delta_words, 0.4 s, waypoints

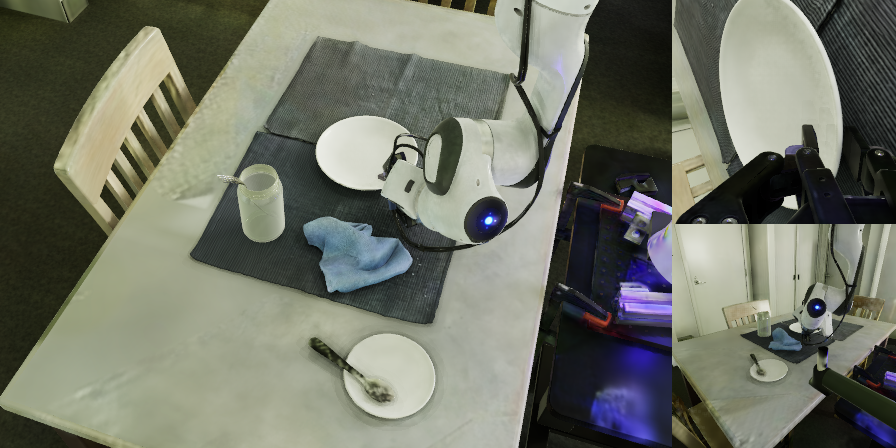R 96 950 851, -33 59 73, 24 80 -54, 26. Camera 977, 0 78 62, 100 0 0

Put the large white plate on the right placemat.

R away 1 tipaway 0 close 2
